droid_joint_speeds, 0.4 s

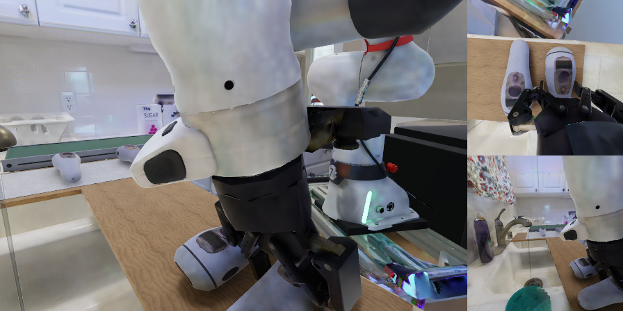R joints 46 14 1 -125 6 120 14, 301 359 35, -30 -18 -94, -50 87 -1, 76. Camera 400 591 237, -16 -96 -22, -99 17 0

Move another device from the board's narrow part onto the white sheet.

[0.00, 0.01, 0.00, 0.02, -0.01, -0.02, 0.01, 0.59]
